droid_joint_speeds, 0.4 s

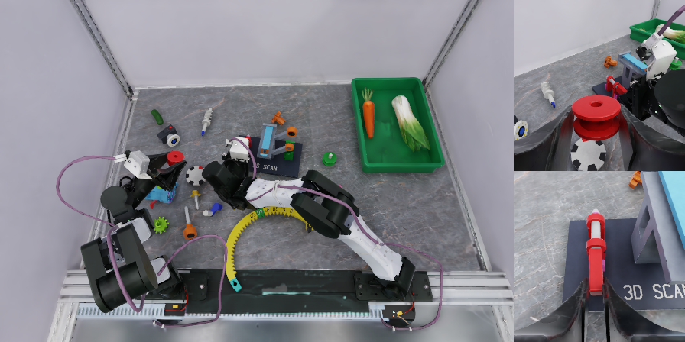R joints 62 139 97 8 68 34, 389 111 54, 95 -17 -24, -18 -98 -2, 12. L joints 27 72 14 79 64 -18, 299 279 205, 77 -62 15, -63 -78 0, 43. Camera -149 24 948, 48 4 -88, 1 -100 -4

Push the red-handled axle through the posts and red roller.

[0.04, -0.01, 0.00, -0.12, 0.03, 0.10, 0.92, 0.00, 0.00, 0.00, 0.00, 0.00, 0.00, 0.65]
